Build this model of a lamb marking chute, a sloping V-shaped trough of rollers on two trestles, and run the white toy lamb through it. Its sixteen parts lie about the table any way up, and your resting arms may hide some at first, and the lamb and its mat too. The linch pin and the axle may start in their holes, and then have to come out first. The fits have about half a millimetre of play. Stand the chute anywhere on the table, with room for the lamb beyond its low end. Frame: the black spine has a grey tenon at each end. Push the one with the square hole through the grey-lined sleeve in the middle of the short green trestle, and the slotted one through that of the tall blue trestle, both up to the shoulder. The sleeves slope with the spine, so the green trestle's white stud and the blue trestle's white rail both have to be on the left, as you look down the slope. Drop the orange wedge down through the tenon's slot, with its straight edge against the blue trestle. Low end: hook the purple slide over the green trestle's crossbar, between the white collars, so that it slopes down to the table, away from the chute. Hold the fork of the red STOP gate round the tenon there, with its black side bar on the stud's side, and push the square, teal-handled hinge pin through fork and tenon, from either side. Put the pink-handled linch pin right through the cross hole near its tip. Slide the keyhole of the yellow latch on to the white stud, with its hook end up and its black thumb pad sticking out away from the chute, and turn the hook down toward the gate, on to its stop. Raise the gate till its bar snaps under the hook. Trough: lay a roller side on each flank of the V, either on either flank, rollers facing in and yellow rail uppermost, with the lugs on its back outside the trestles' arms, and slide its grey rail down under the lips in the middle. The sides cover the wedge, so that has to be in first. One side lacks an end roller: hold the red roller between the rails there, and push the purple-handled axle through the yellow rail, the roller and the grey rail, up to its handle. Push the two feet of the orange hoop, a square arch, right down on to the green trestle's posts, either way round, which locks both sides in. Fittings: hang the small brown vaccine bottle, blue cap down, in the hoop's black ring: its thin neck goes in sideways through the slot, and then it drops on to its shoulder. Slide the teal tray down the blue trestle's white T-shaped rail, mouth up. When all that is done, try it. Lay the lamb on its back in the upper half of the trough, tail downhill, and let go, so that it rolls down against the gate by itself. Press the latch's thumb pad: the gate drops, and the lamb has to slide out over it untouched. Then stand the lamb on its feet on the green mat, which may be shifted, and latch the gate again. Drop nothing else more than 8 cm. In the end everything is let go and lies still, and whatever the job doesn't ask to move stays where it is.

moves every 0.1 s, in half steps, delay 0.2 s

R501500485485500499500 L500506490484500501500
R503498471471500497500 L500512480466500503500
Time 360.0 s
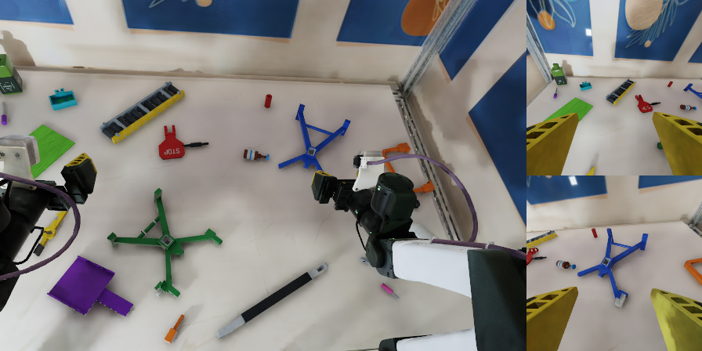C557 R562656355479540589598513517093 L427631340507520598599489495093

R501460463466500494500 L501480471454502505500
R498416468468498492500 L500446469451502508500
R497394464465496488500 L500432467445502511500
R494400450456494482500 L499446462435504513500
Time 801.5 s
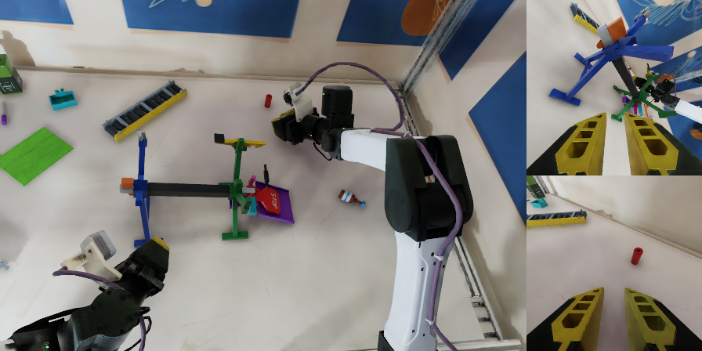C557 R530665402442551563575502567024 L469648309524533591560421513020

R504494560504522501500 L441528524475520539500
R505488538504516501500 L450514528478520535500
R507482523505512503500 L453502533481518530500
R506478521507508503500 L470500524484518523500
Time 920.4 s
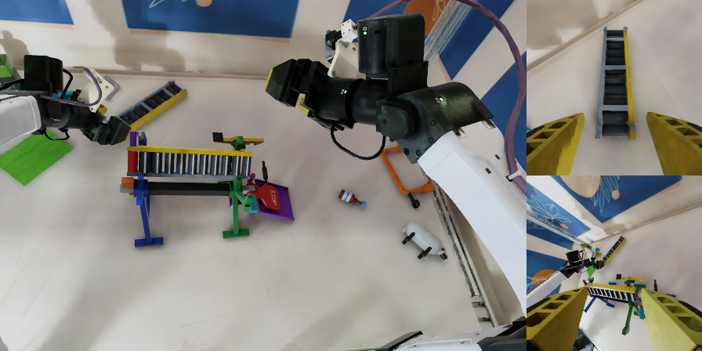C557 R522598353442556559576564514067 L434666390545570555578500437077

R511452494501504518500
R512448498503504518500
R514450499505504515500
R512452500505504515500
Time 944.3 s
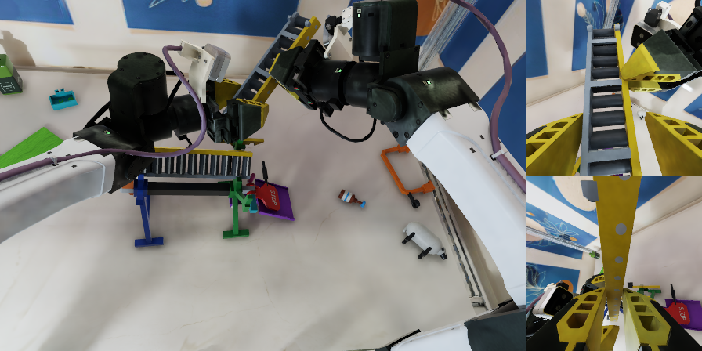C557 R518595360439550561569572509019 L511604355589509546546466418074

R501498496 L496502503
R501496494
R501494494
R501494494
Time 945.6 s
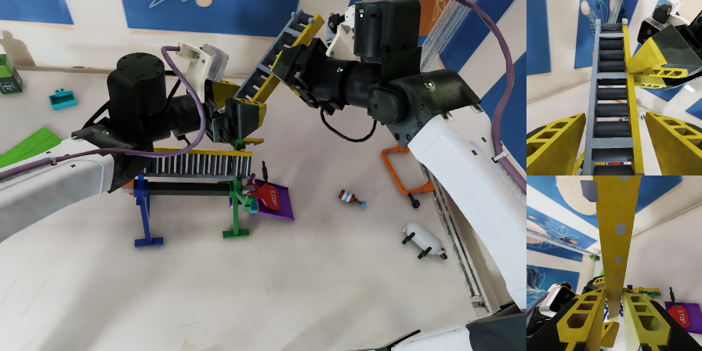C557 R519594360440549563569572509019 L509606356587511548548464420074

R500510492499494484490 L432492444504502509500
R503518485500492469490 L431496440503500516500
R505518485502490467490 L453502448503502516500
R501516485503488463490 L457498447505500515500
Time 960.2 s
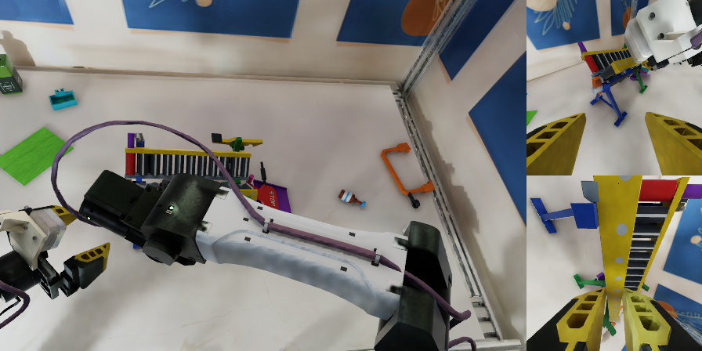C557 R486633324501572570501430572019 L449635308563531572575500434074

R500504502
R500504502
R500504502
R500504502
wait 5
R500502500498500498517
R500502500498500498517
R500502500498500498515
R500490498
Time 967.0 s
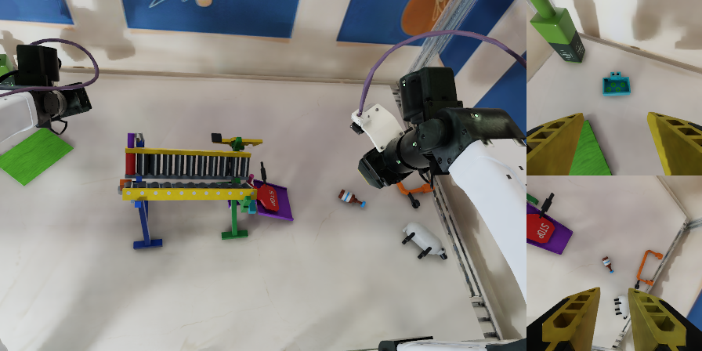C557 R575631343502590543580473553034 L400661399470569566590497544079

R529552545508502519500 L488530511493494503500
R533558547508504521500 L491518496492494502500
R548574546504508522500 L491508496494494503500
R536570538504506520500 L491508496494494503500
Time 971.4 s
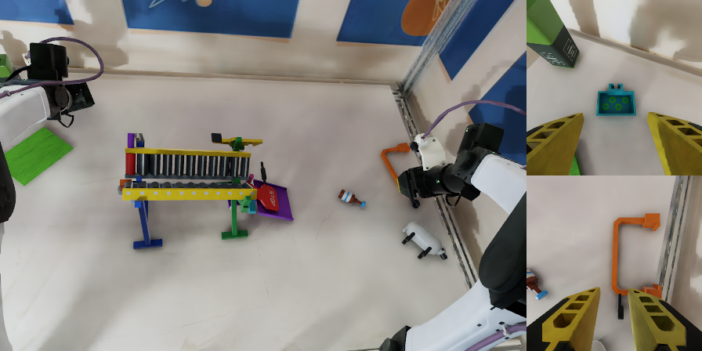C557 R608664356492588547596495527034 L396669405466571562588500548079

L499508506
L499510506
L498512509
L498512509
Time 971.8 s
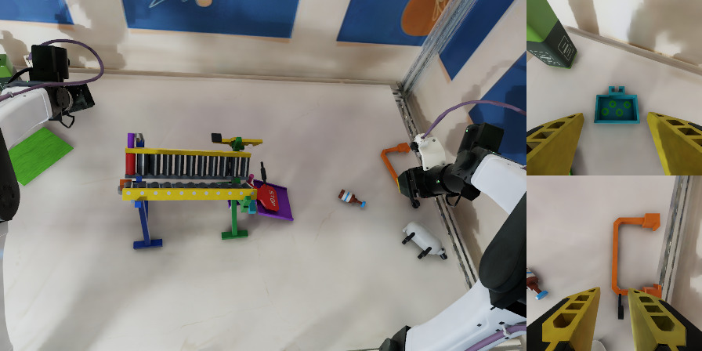C557 R608664356492588547596495527034 L396671407466570562588500548079

L499514504
L499516504
L502512502
L504510499496504499500
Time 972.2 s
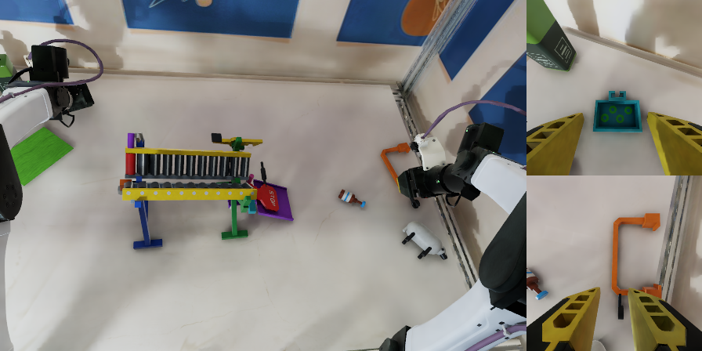C557 R608664356492588547596495527034 L394672408465570563587500548079

L505510495496504499500
L505508495496504499500
L505508495496504499500
L505508495496504499500
L505508495496504499500
L505508493
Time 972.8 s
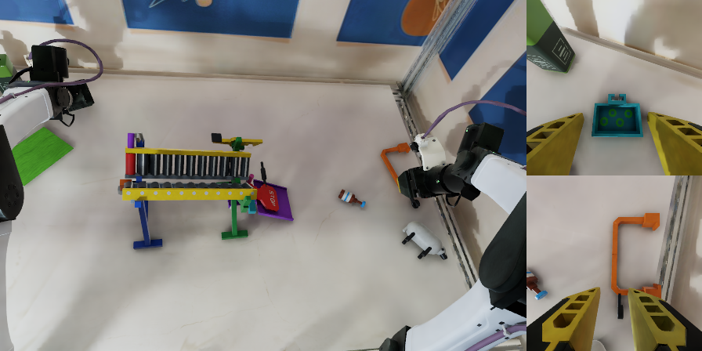C557 R609664356492588547596495527034 L394672409466569563588500548079

L503506493
L501506494
L501506494
L501504496
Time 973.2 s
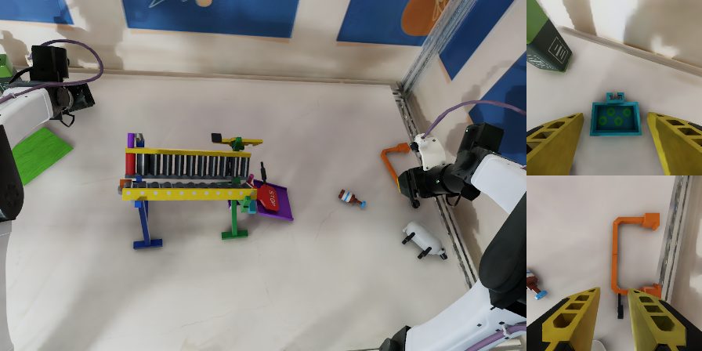C557 R609664356492588547596495527034 L395672409467570563588500547079

L501504496
L501504496
L499504496
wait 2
L500500500500500500464
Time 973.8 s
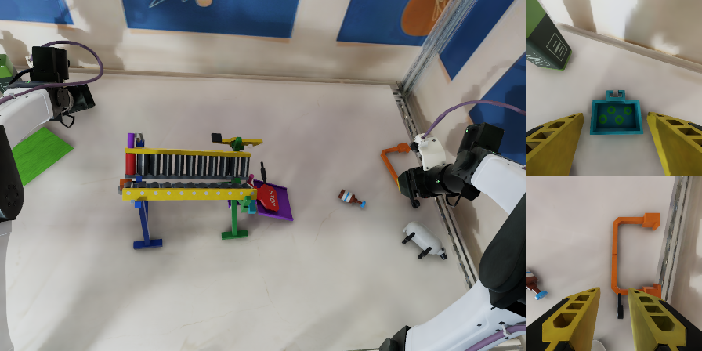C557 R609664356492588547596495527034 L395673408467571563588500547079

L500500500500500500464
L500500498500500500482
L500500498500500500489
L500498498500500500489
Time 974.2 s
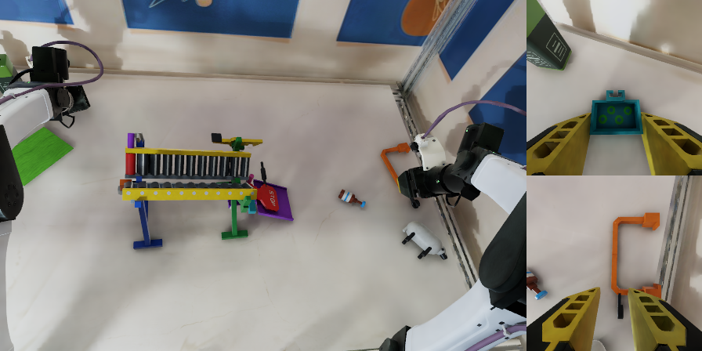C557 R609664356492588547596495527034 L395673408467571563589500546056

L500498498498500500489
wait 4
L505486493496508501490
L512472489494516501490
L522462475490532502490
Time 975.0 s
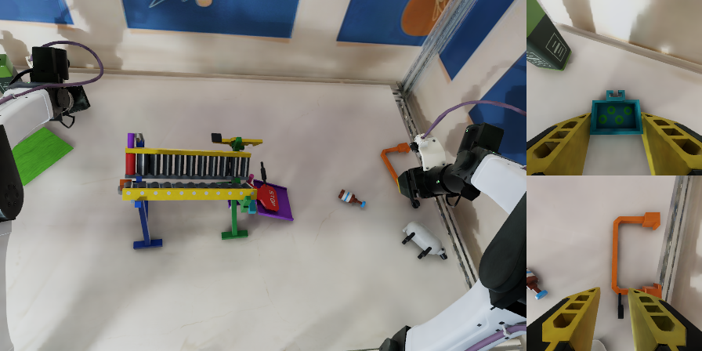C557 R609665356492588546596495527034 L395673409467571563589500546056

L530452464488544500490
L536446452488552500490
L537440450490556500490
L536436452494556499490
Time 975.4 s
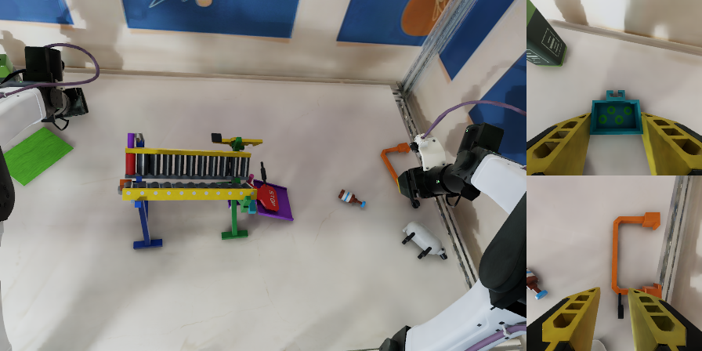C557 R608665356492588546596495527034 L397672402477577560595504532056

L535432459498554498490
L532432467502550500490
L532436474504546499490
L537440470506550497490
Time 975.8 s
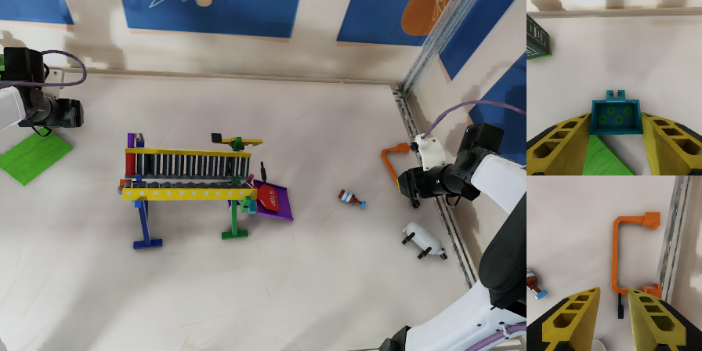C557 R608665356492588546596495527034 L400669391492583555600505508056

L540442464506556497490
L540442456507560497490
L542440451511562496490
L543444451515564493490
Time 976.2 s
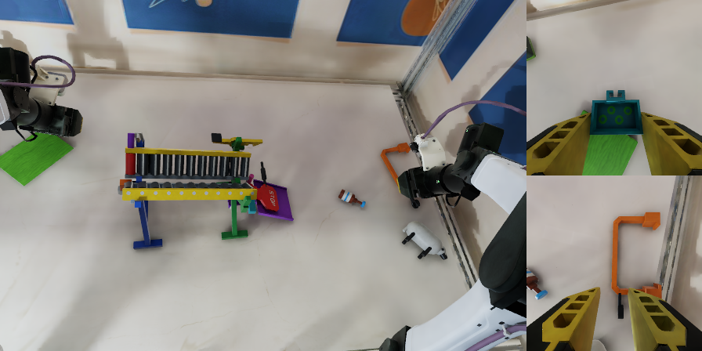C557 R608665356492588546596495527034 L404667384506585552599503484056

L543448451517564493490
L544456453521562492490
L543462451522560490490
L540468456524554489490
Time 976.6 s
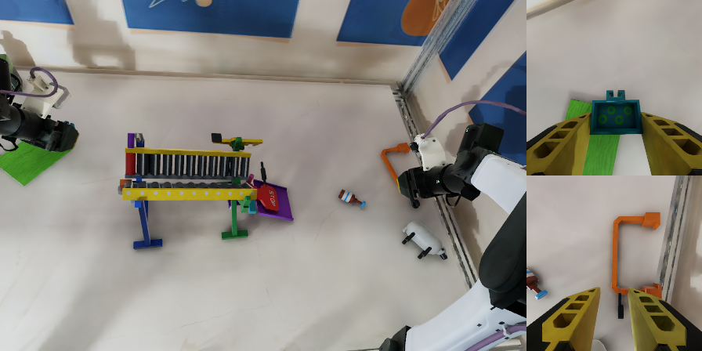C557 R609665356492588546596495527034 L408664373522585548591500458056

L536468463524546489490
L532468474524540489490
L530464484527536491490
L532468476528540488490
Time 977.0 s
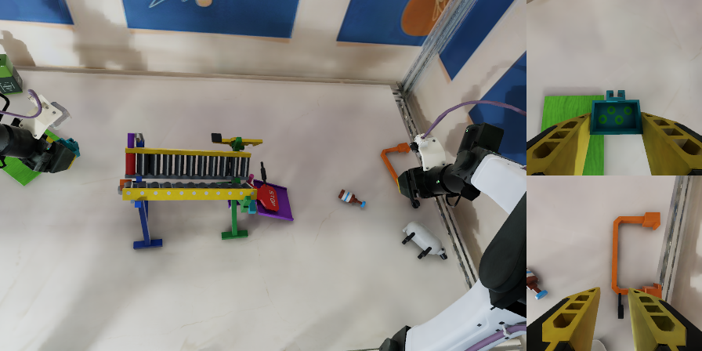C557 R609665356492588546596495527034 L411667364536582544580497440056

L534474465528544486490
L528472476526536487490
L527476481524532489490
L525478483522528490490
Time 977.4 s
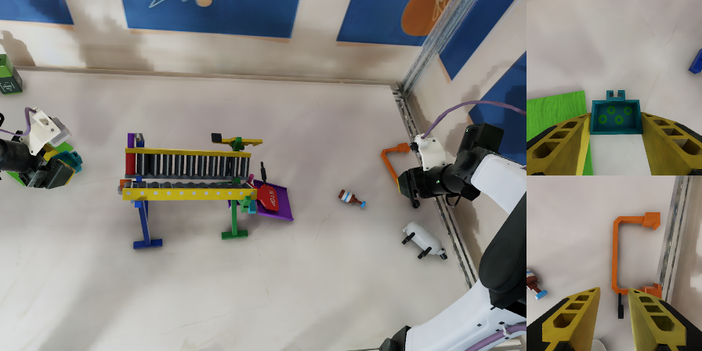C557 R609665356492588546596495527034 L414669357547578541569497428056

L525482481518526488490
L520478490518520488490
L516480497517516491490
L516486499513512491490
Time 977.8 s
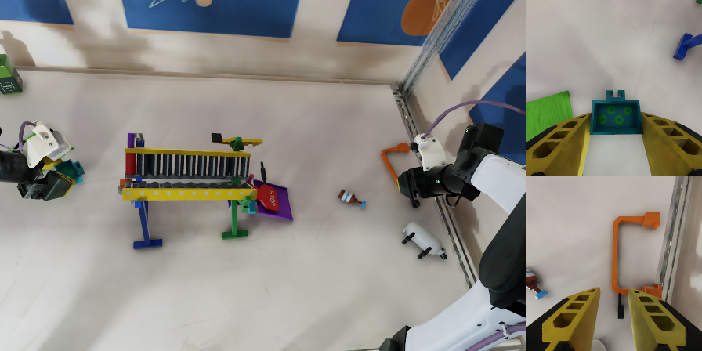C557 R609665356492588546596495527034 L415670353553575540561499421056

L515490501511510492490
L513494504510508490490
L513498502508506490490
L513504502506506491490
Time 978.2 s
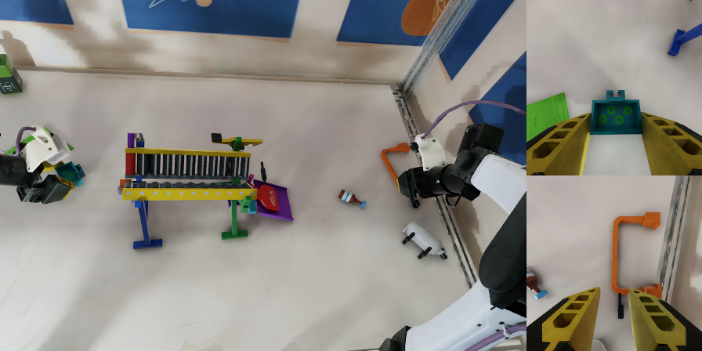C557 R608665356492588546596495527034 L416671352555574539558500418056

L513502504506504491490
L511498506506504491490
L512498508506504491490
L512496510506504491490
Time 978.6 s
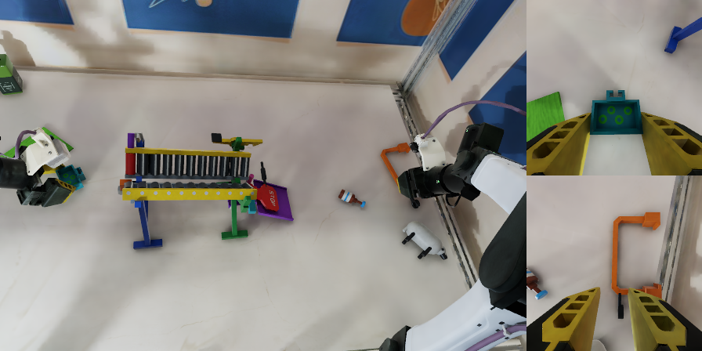C557 R608665356492588546596495527034 L416672351555574538557500418056

L510496510506502491490
L510496510506502491490
L510496508506502491490
L507498505503502493490
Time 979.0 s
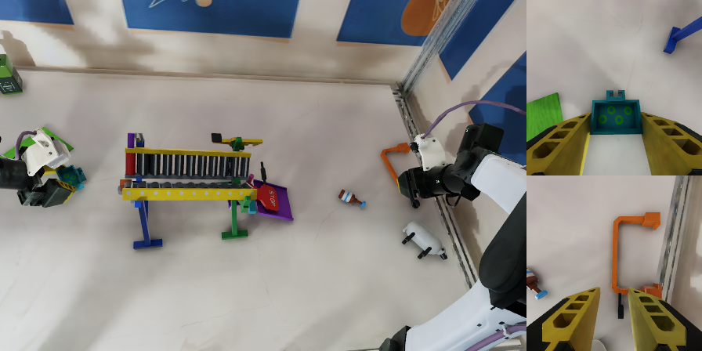C557 R608665356492588546596495527034 L417671351557573539556500417056

L505498503
hold
hold
hold
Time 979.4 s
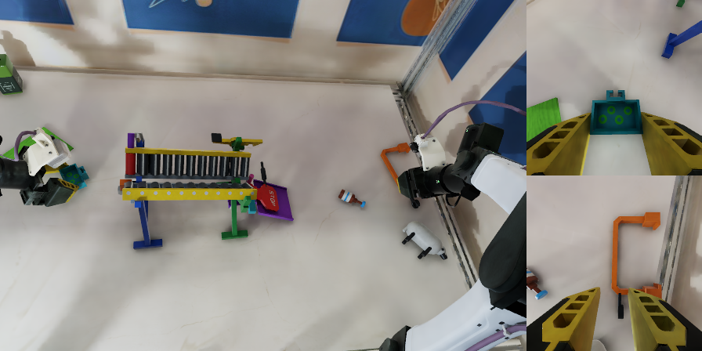C557 R608665356492588546596495527034 L418671352559570539556499417056

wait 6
L497502505
L497506505502500502490
L497510505
L498512502
L498510500
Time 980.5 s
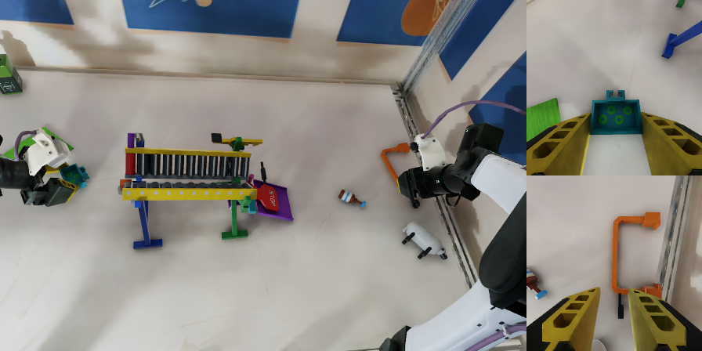C557 R608665356492588546596495527034 L418672352559570539556499417056

L498506500
L500506498
L500506498
L500506498
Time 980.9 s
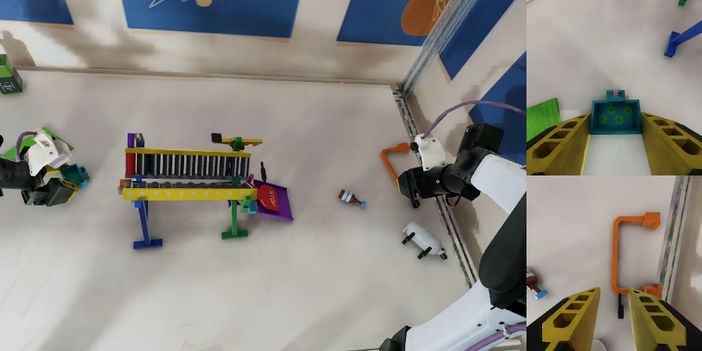C557 R608665356492588546596495527034 L418672352559570540556500417056

L499506496
L501506496
L501506494
L501506494
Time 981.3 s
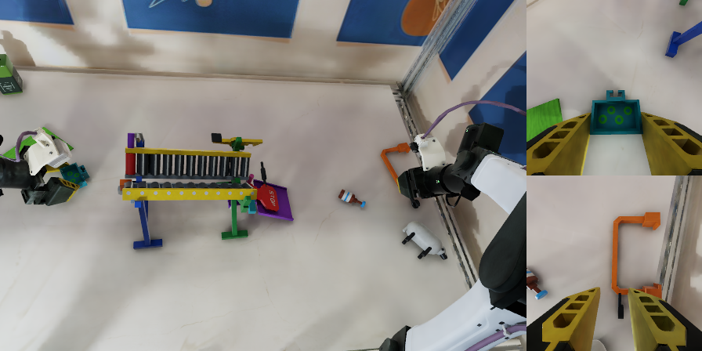C557 R608665356492588546596495527034 L418672353559570540556501417056

L501504496
hold
hold
hold
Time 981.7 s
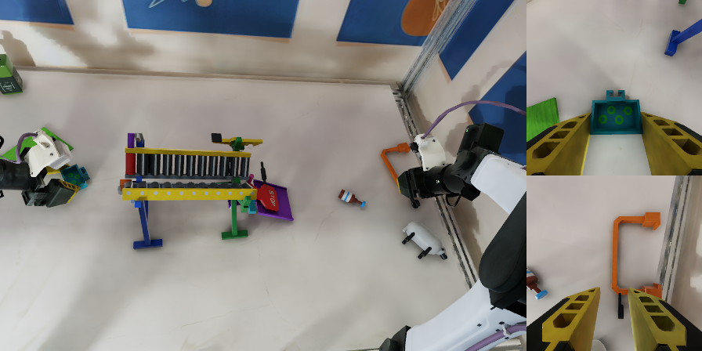C557 R608665356492588546596495527034 L418673352559570540556500417056

L500500500500498500519
L500500500500498500519
L498500500500498500513
hold
hold
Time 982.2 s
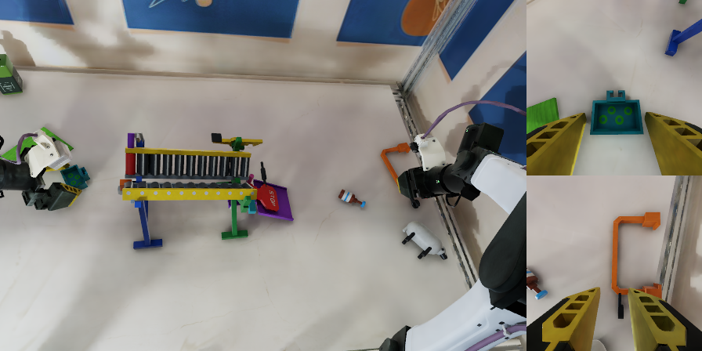C557 R608665356492588546596495527034 L418673352559570540556501417073

hold
hold
hold
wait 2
L488492482492498502500
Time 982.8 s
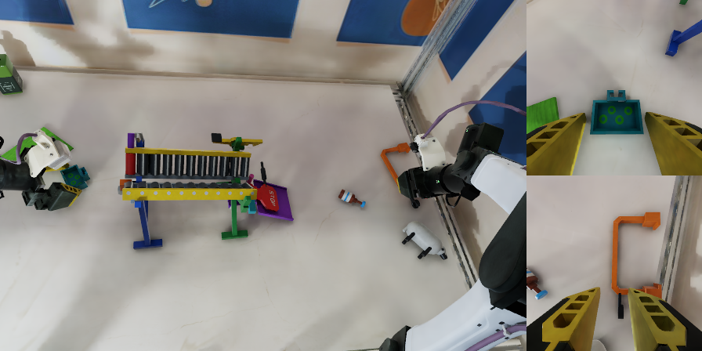C557 R608665356492588546596495527034 L418673352559570540556500417073

L477482464486496501500
L461470459469478510500
L455460456455462521500
L464456474453442529500
L473454495458430535500
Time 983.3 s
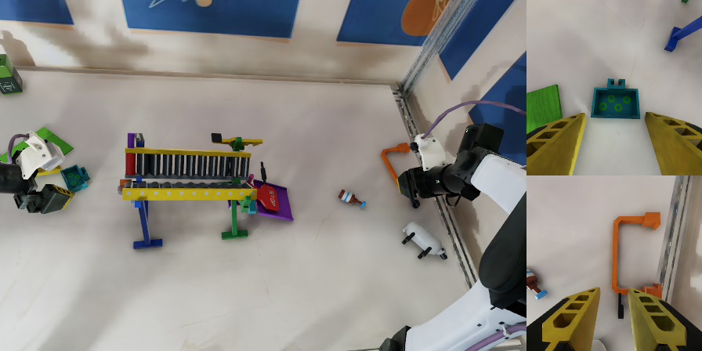C557 R608665356492588546596495527034 L413673348554576537563494422073

L488458511470420534500
L498468511476416533500
L500474508488410531500
L495474515500408531500
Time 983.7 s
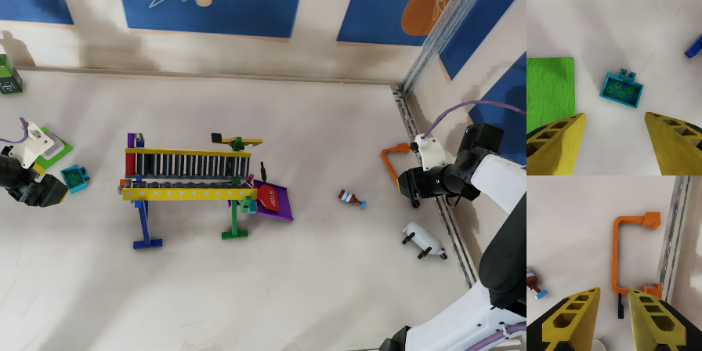C557 R608665356492588546596495527034 L412668346529589534585492448073

L492468520516406530500
L491460528528404527500
L492454530539406523500
L492448534549406519500
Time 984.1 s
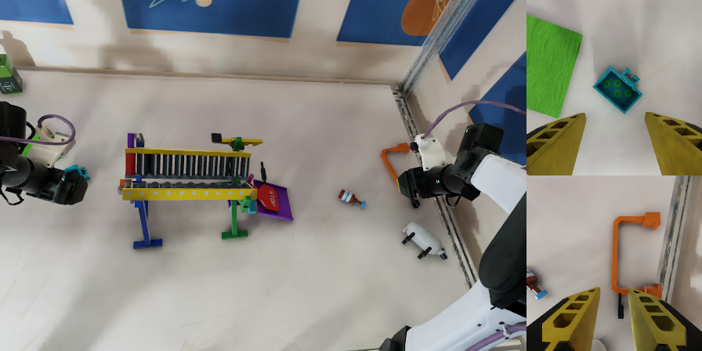C557 R608665356492588546596495527034 L416669344503593536599503485073

L496448531556412514500
L498446531561416511500
L499448529560428507500
L501448528558438505500
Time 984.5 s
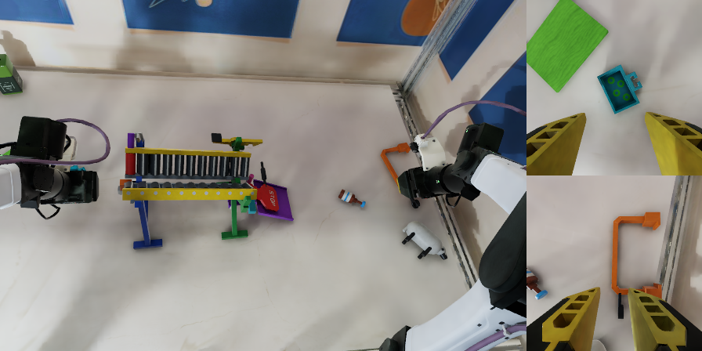C557 R608665356492588546596495527034 L418669343479587545597511524073

L499450529554448504500
L501452526549458503500
L502458522539468503500
L505464517531478504500
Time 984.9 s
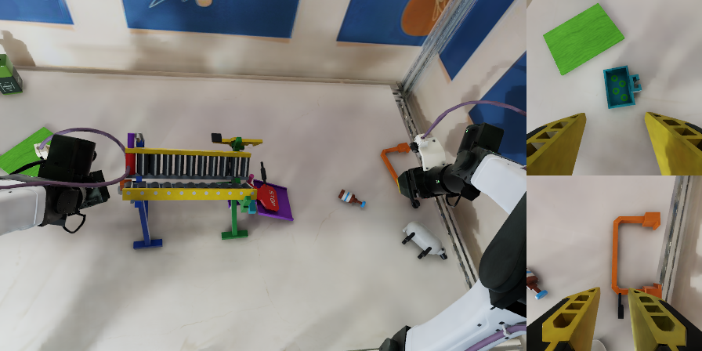C557 R608665356492588546596495527034 L421670342466578553587505549073

L503462518525486505500
L499464518521490504500
L496464519519492504500
L496464519517492505500
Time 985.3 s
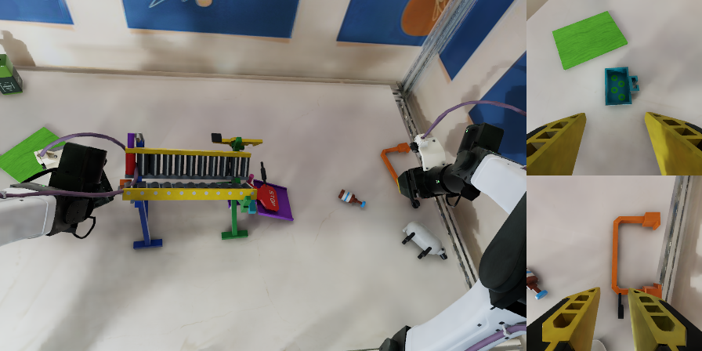C557 R608665356492588546596495527034 L422670342464576555585503553073

L496464519518494507500
L496464519516494507500
L499468516513496506500
L500474512511498502500
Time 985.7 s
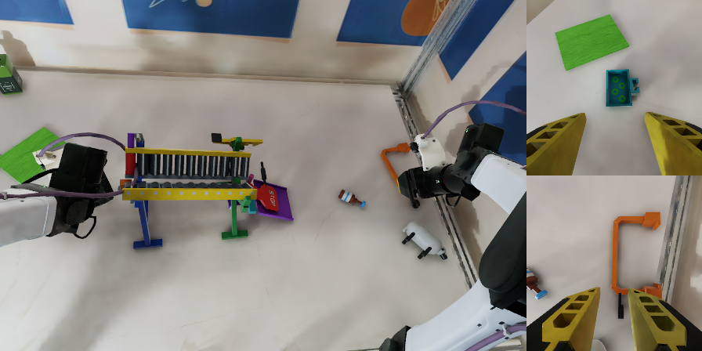C557 R608665356492588546596495527034 L421668343461573556584502555073

L500480510508498500500
L502488508
L501494504
L503498504
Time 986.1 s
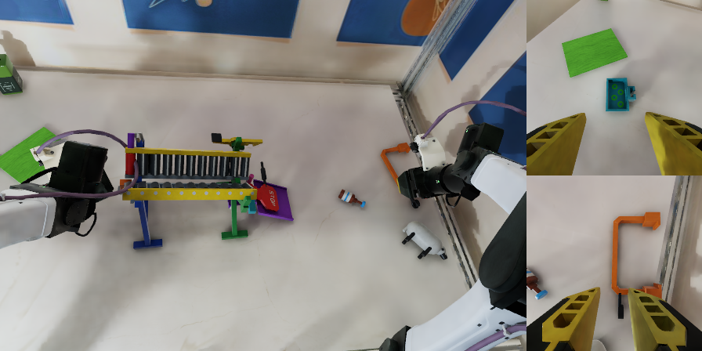C557 R608665356492588546596495527034 L421665344460570559583501556073

L503498504
L503498504
L503498504
L503498504
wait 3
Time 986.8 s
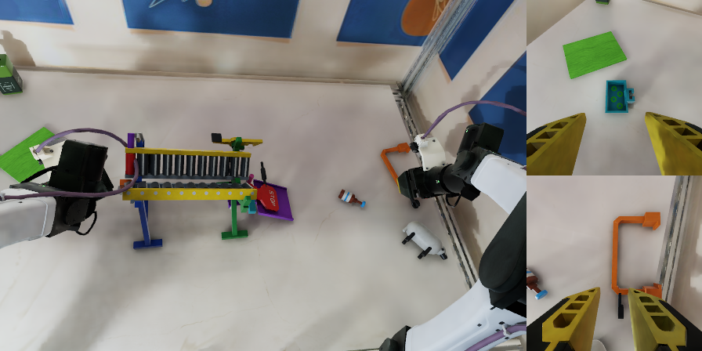C557 R608665356492588546596495527034 L421665345460570559583500556073

L500504498
L502504498
R500508510502502498500 L502520502500502500488
R500516520503502495500 L505536505500504500488
R500524522503502495500 L496546511500502500494
R499528525 L487556509
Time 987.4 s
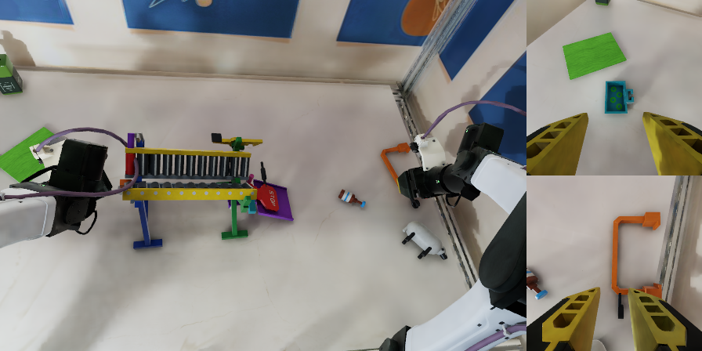C557 R609665356492588546596495526034 L421664346460569561583499556062

R498524521 L485552505492502502500
R500520522506502497500 L484544501492502502500
R500518522506502497500 L484540499492502502500
R502516520 L487534498494502501500
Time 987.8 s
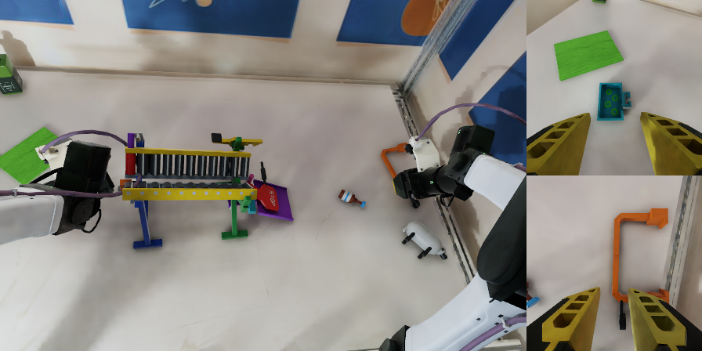C557 R608669358492589546596494527034 L421669348460569561583498556062

R501516518 L491530496494502501500
R501518518 L493526495494504499500
R501516518 L493526493492504500500
R499518516502502500500 L492526491492502502500
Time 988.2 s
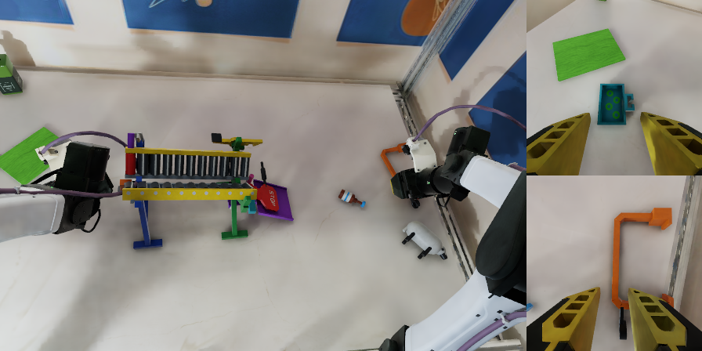C557 R608671359492588546596494527034 L420670349460568561583498556062

R499518515 L492526491492502502500
R501512514 L492524491494502501500
R501506514 L495518493
R501502514 L497510493
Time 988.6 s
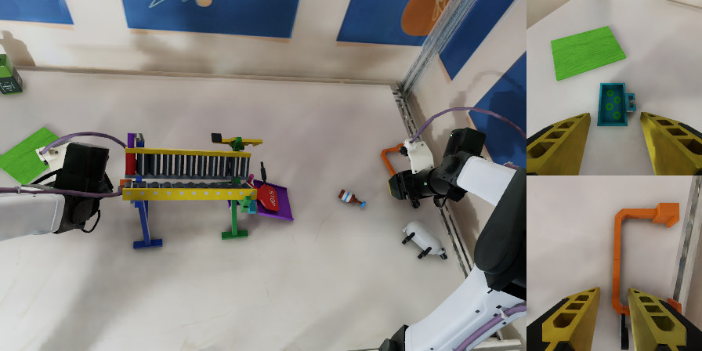C557 R607673359492589545596495527034 L420672349460569560583499556062

R501502514 L501506494
R501504514 L499504496
R500504512
R500502510
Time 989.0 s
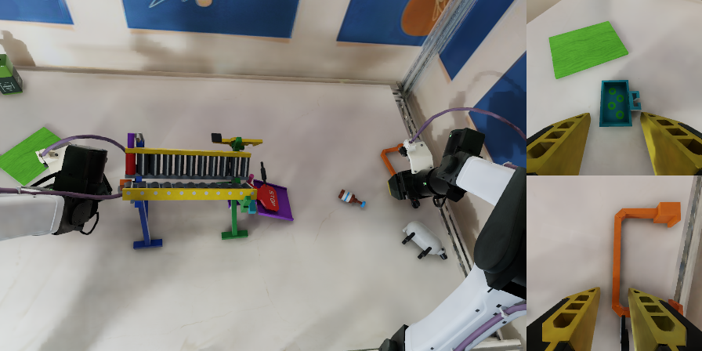C557 R607673360492589546596495527034 L419673348460570559583500555062

R501502506
R503502504
hold
hold
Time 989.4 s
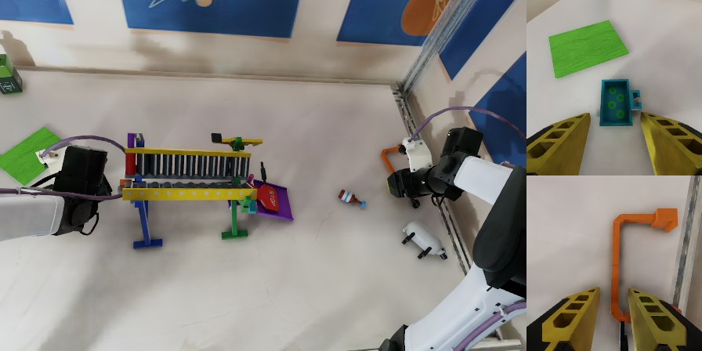C557 R607673361493588547596494526034 L419673348460570559583500555062

hold
R500500498498500500466 L500500500500500500462
R500500498498500500466 L500500500500500500462
R500500498498500500486 L500500500500500500481
